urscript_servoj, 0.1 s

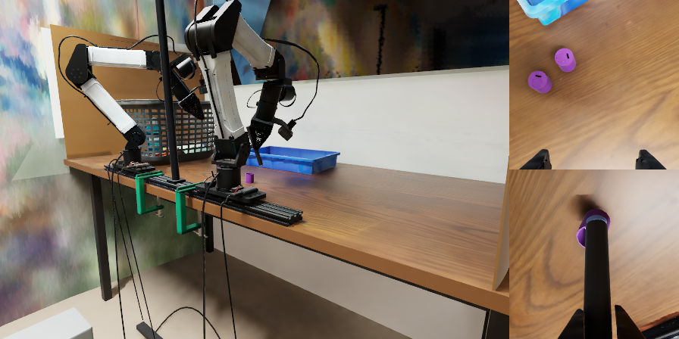R joints 5 74 52 -66 -20 62, 199 -173 132, 1 34 -94, -82 -53 -20, 14. L joints -31 52 51 -52 -2 1, 217 129 215, 53 -27 -80, -51 -86 -4, 40. Camera -519 -792 242, 74 64 -20, 66 -75 0
servoj([0.0960, 1.2853, 0.9133, -1.1550, -0.3459, 1.0850]) # right
rq_move(220) # right
servoj([-0.5332, 0.9098, 0.8926, -0.9090, -0.0272, 0.0176]) # left
rq_move(151) # left

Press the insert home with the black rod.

servoj([0.1315, 1.3327, 0.9310, -1.1562, -0.5190, 1.2691]) # right
rq_move(255) # right
servoj([-0.4779, 0.8408, 0.8433, -0.9178, -0.0096, 0.0039]) # left
